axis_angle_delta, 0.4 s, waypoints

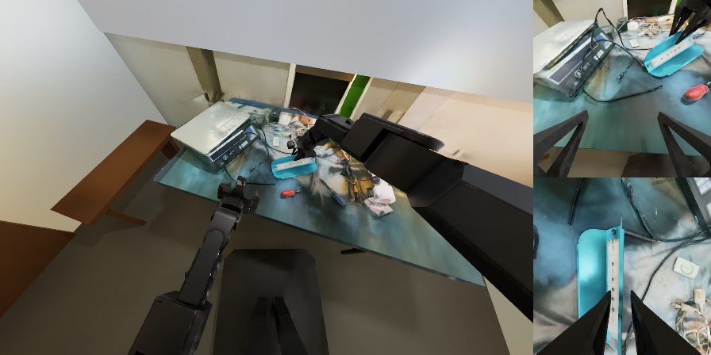R 659 -117 64, 4 43 -90, 96 25 16, 27. L 467 111 109, 83 -16 -54, -30 -94 -17, 99. Base. Camera 218 24 632, 50 -1 -87, -1 -100 0

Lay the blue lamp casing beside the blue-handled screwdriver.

right position: -0.1 0.0 -0.2; rotation: 0.38 -0.80 -0.47 0.8; gripper: 0.0
left position: 0.0 0.0 0.0; rotation: 0.03 0.63 -0.77 0.1; gripper: 9.9
base: 0.0 0.0 0.0
